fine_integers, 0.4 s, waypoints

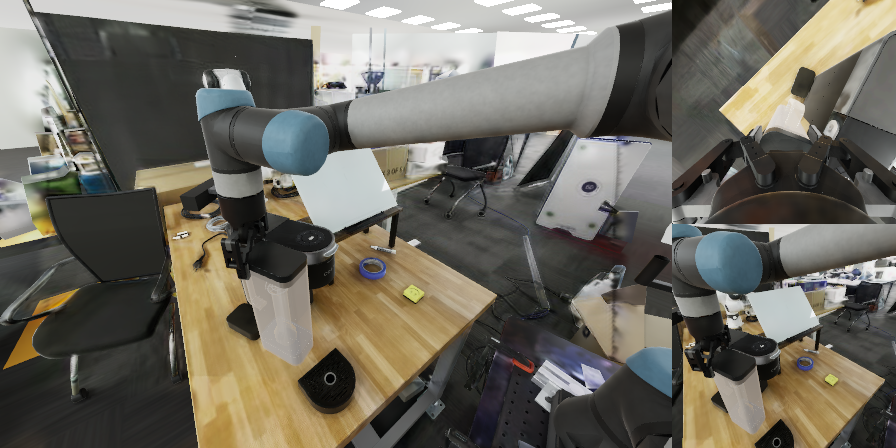R 620 264 320, 4 4 -100, 60 -80 -1, 73. Camera 241 422 620, 59 -64 -50, -74 -67 -1
62047,26356,31965,-29613,-9768,-792,7268

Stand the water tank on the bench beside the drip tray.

48484,21924,31699,-29730,-9535,-698,3264
